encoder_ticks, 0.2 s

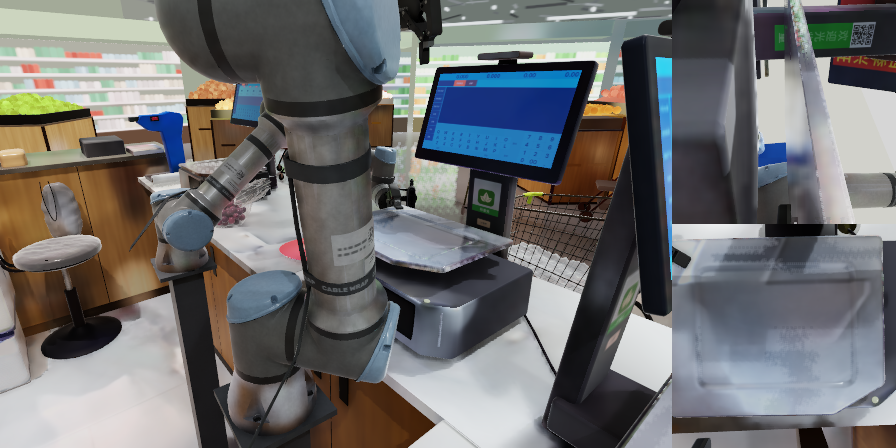R joints -52 -76 -69 -119 86 35, 361 -236 549, 12 1 -99, 4 -100 0, 87. L joints -91 -141 -68 -160 28 97, 530 -53 169, -47 -88 6, 3 6 100, 24. Camera -193 -830 522, 51 79 -35, 84 -55 -1
1459,1187,1260,690,3030,2451,87,1013,448,1278,230,2362,3151,24

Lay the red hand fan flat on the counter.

1459,1187,1260,690,3030,2451,87,1013,442,1277,236,2363,3151,0
